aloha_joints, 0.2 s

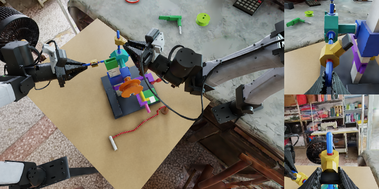R joints 63 89 35 63 24 3, 258 -44 256, 78 62 13, 63 -77 -10, 20. L joints -23 91 49 7 60 32, 287 120 175, 3 -96 -28, -100 -3 0, 8. Camera -83 15 709, 36 -10 -93, -32 -95 -2
[-0.393, 1.590, 0.849, 0.120, 1.052, 0.564, 0.08, 1.105, 1.558, 0.607, 1.092, 0.424, 0.056, 0.22]

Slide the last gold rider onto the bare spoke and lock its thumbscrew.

[-0.393, 1.590, 0.849, 0.120, 1.052, 0.564, 0.05, 1.105, 1.558, 0.608, 1.086, 0.430, 0.057, 0.09]
